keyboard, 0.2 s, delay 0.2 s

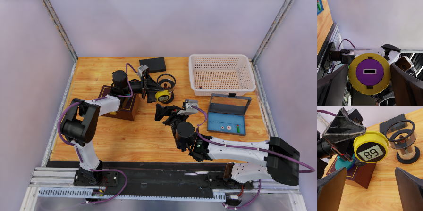R 23 720 418, -22 1 98, 85 49 18, 76. L 2 731 493, 100 -1 4, -2 -100 3, 65. Camera 976, -1 86 50, 100 2 0

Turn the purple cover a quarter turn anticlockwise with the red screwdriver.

R> d1 L> x41
